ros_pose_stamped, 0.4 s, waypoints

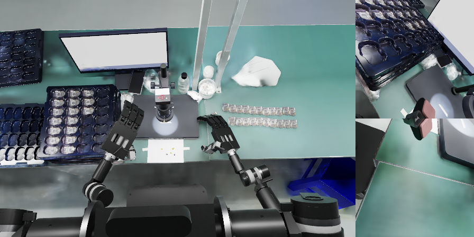R 436 -232 40, 28 96 -10, 70 -27 -66, 117, tips -37 85 166, 68 209 226, 65 237 201, 67 255 168. L 425 165 262, 23 -68 -70, -96 -29 -4, 118, tips -31 -92 165, 54 -217 211, 51 -244 186, 49 -262 153. Camera 60 -48 1466, 34 -2 -94, -4 -100 1
right_pose: {position: {x: 0.4364, y: -0.2323, z: 0.0395}, orientation: {x: -0.714, y: -0.205, z: -0.357, w: 0.567}}
right_gripper: {position: 0.1170}
right_thumb: {thumb_x: -0.0373, thumb_y: 0.0847, thumb_z: 0.1663}
right_index: {index_x: 0.0679, index_y: 0.2092, index_z: 0.2258}
right_middle: {middle_x: 0.0649, middle_y: 0.2369, middle_z: 0.2012}
right_ring: {ring_x: 0.0668, ring_y: 0.2550, ring_z: 0.1677}
left_pose: {position: {x: 0.4245, y: 0.1655, z: 0.2618}, orientation: {x: 0.735, y: -0.556, z: 0.322, w: 0.218}}
left_gripper: {position: 0.1177}
left_thumb: {thumb_x: -0.0314, thumb_y: -0.0919, thumb_z: 0.1648}
left_index: {index_x: 0.0537, index_y: -0.2169, index_z: 0.2108}
left_middle: {middle_x: 0.0511, middle_y: -0.2441, middle_z: 0.1858}
left_ring: {ring_x: 0.0490, ring_y: -0.2618, ring_z: 0.1532}

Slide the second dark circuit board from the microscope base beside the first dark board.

right_pose: {position: {x: 0.4378, y: -0.2277, z: 0.0376}, orientation: {x: -0.722, y: -0.193, z: -0.366, w: 0.554}}
right_thumb: {thumb_x: -0.0370, thumb_y: 0.0846, thumb_z: 0.1668}
right_index: {index_x: 0.0681, index_y: 0.2093, index_z: 0.2258}
right_middle: {middle_x: 0.0648, middle_y: 0.2369, middle_z: 0.2011}
right_ring: {ring_x: 0.0666, ring_y: 0.2550, ring_z: 0.1677}
left_pose: {position: {x: 0.4244, y: 0.1654, z: 0.2616}, orientation: {x: 0.734, y: -0.556, z: 0.322, w: 0.219}}
left_gripper: {position: 0.1174}
left_thumb: {thumb_x: -0.0302, thumb_y: -0.0927, thumb_z: 0.1642}
left_index: {index_x: 0.0536, index_y: -0.2169, index_z: 0.2108}
left_middle: {middle_x: 0.0510, middle_y: -0.2440, middle_z: 0.1858}
left_ring: {ring_x: 0.0489, ring_y: -0.2617, ring_z: 0.1532}
